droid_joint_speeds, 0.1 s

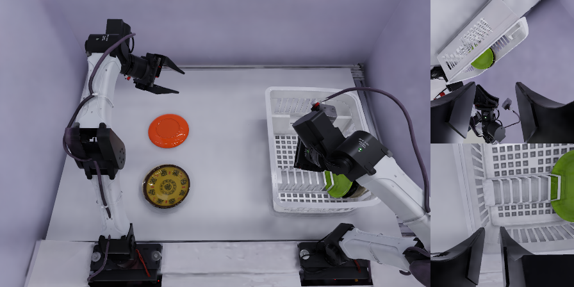R joints 40 63 72 -69 23 43, 205 -187 243, 59 0 -81, -12 -99 -9, 22. L joints -2 122 134 -81 43 -66, 436 155 292, 23 -68 -69, 76 -32 57, 51. Camera -161 48 968, 50 -1 -87, -1 -100 0

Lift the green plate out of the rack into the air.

[-0.41, -0.18, -0.10, 0.00, 0.07, -0.49, 0.76, 0.01, -0.04, 0.00, -0.01, -0.02, 0.02, 0.45]
